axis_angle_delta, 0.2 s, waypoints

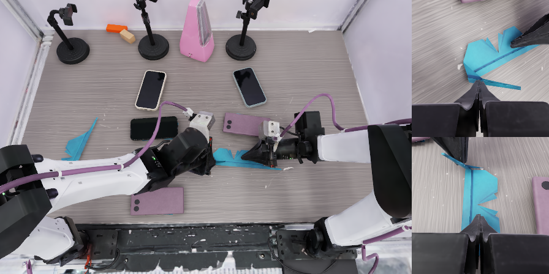R 238 -140 22, 4 95 -32, 99 -7 -8, 0. L 219 -39 41, 46 -56 -69, -38 -83 42, 0. Camera 15 -13 709, 38 -1 -92, 0 -100 1

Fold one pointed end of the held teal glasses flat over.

right position: 0.0 -0.2 -0.2; rotation: -0.96 -0.29 -0.03 1.3
left position: 0.6 -1.8 -1.2; rotation: -0.58 0.03 0.82 0.4
